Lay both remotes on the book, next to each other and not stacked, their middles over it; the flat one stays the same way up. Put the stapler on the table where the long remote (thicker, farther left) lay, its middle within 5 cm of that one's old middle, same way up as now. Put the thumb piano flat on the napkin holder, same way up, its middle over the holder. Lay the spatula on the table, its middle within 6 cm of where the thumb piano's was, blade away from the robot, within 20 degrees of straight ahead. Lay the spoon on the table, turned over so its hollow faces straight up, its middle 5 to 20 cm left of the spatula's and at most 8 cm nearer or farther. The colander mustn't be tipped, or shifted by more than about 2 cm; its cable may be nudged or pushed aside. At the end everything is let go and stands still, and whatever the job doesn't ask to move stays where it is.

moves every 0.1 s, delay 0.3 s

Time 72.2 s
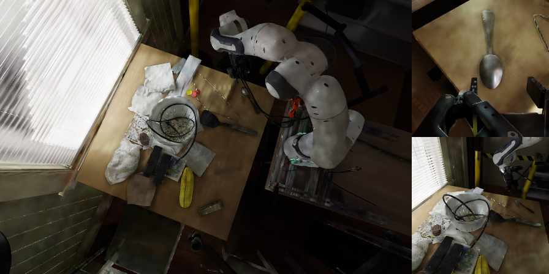C581 R553764373534570438413500451062e573648328

R500497500
R500498499
R501498498
R501499498
R501499498
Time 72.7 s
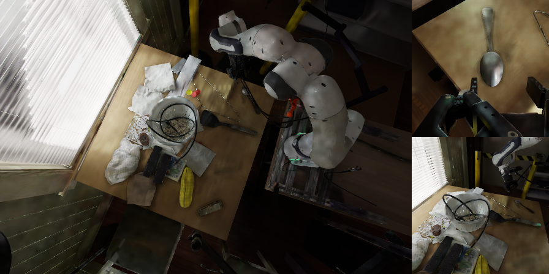C581 R552765374535570438412501452062e572649328

R501499498
R501499498
R501499498
R508508491
R515517485
R518525479
R518530476
R516528476501499502500
R513525477501498503500
R509519482501498504500
R506514487501498504500
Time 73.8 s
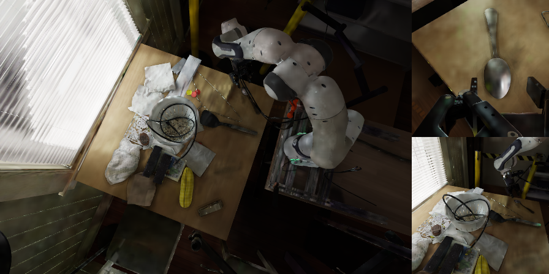C581 R557770369536569437412502453062e572649327

R503508492501499504500
R500504496502499504500
R499502499502499504500
R498501500501499503500
R498501500501498503500
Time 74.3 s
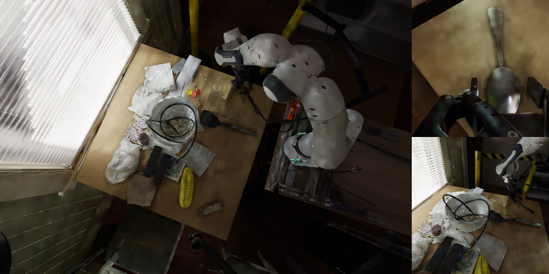C581 R561778363536568437412502452062e571648326

R498502500501498503500
R498502500501499503500
hold
hold
hold
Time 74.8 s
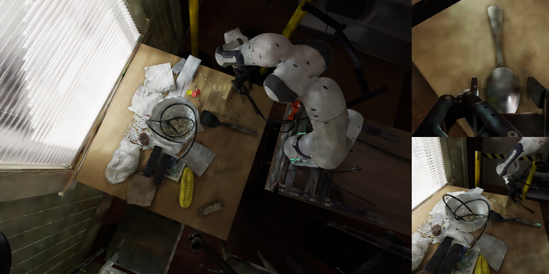C581 R561778362535570438412501452062e571647325

hold
hold
hold
R500501501500500500460
R500501501500500500460
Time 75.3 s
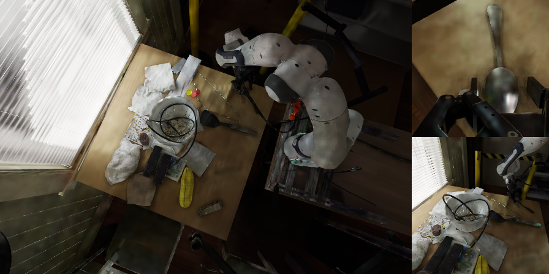C581 R561778362535571438413500451062e572646325

R500500501500500500460
R500500501500500500460
R500500501500500499460
R500500500500500499460
R500500500500500499460
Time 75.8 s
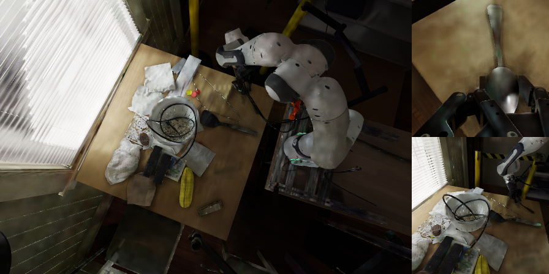C581 R561778362534571438412500452042e572646325

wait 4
R500488500
R500475500
R496455490506499496490
R493438479512499493490
R487432457522498487490
R482433439531497483490
